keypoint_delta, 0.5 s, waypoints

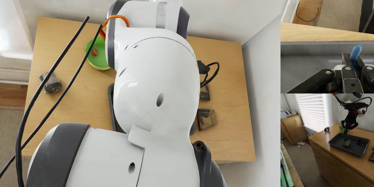R 219 722 193, 11 69 -72, -99 0 -16, 7. Camera 850, 22 93 31, 97 -23 0

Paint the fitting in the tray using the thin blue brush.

R518500506495499500508499502
